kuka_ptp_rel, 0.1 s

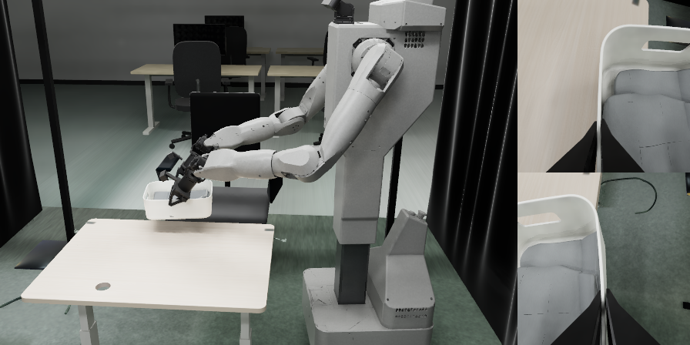R joints -33 -17 41 64 -66 -35 -30, 767 -99 146, 62 12 -78, 0 -99 -16, 5. L joints 35 20 -46 -64 71 33 -31, 765 102 141, 61 -12 -78, 0 -99 16, 4. Torso joints -275. Base. Camera 489 1921 930, -4 -94 -34, -100 4 0

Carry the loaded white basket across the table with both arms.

R: GRIP(0.0)
L: GRIP(0.0)
SET_base({forward 3.9, left 2.7, turn_left 0.14})
